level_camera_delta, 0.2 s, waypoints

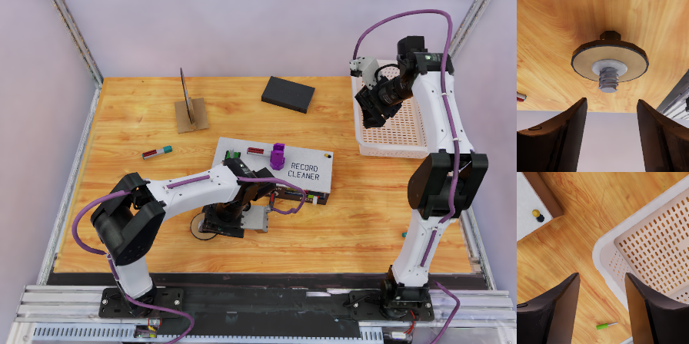R 293 769 607, -39 86 32, 63 0 78, 44. L -134 889 364, -29 96 3, -7 1 -100, 50. Camera 974, 0 87 50, 100 0 0

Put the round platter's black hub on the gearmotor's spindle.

R500499500502499500501 L502526505499493497501
